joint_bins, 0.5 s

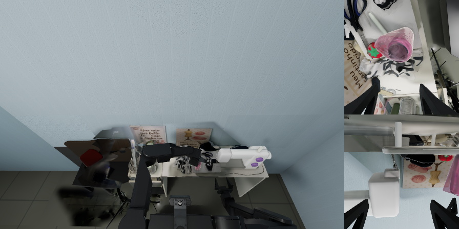R joints -7 64 68 -112 109 42 44, 335 -322 116, 99 9 -10, -9 100 0, 82. L joints 87 2 -102 74 70 -29 -72, 440 -114 218, 19 -2 -98, -93 33 -19, 55. Camera -42 7 1292, 67 4 -74, 2 -100 -3

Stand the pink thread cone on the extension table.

128 128 128 128 128 128 128 213 130 84 132 181 135 172 132 143
